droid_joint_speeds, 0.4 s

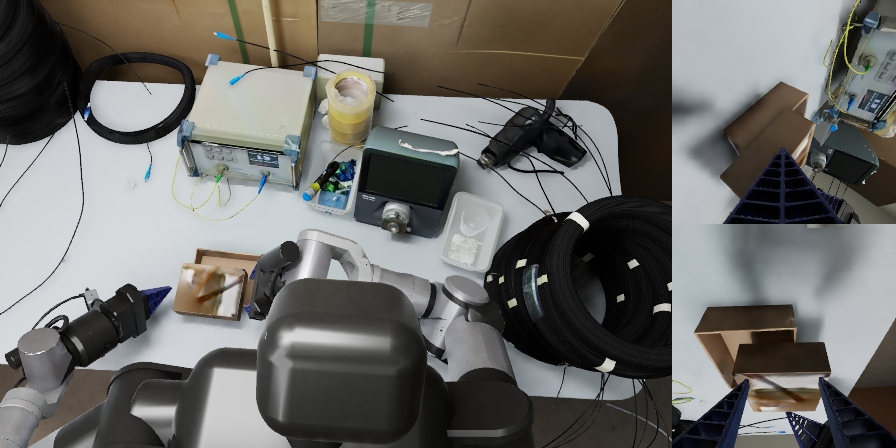R joints -54 -12 58 -98 -46 76 84, 263 172 118, 3 42 -90, -100 6 -1, 64. L joints 33 58 1 -96 142 36 88, 267 361 91, 69 -47 -56, 62 -4 79, 0. Camera 9 -24 1224, 35 2 -93, 6 -100 0

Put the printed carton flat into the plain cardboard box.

[0.01, 0.15, 0.07, 0.40, 0.01, -0.23, -0.18, 0.38, 0.01, 0.01, -0.08, -0.12, -0.05, -0.17, -0.05, 1.00]
